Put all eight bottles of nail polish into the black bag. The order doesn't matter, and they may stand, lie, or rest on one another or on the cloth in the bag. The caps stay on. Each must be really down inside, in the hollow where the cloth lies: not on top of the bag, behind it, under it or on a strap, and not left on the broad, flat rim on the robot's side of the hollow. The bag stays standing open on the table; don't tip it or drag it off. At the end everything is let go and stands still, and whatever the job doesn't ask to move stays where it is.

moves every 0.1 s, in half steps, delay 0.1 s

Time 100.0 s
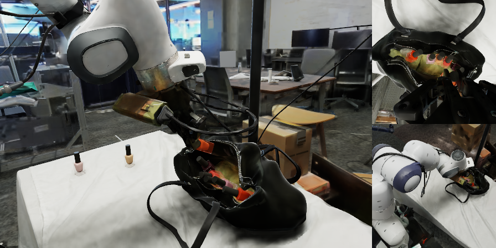C519 R503562391531591528434500575017e397444327

R498496500
R496498499
R496498499
R496498499
R496498499
R496498499
R496498499
R496498499
R499518504498500502490
R502538510497500503490
R510560518494500508490
R520578526492500508490
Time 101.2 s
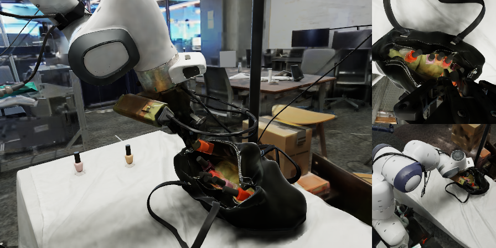C519 R503563391530591528433499575017e398445327

R535580535492500508490
R542576540491502506490
R538556532493502504490
R539546528495502503490
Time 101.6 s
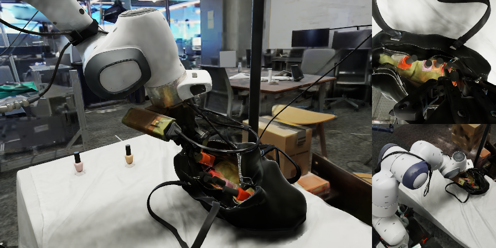C519 R505573395527593526433499574017e405449332

R538536524
R536530521
R531528520
R527526518
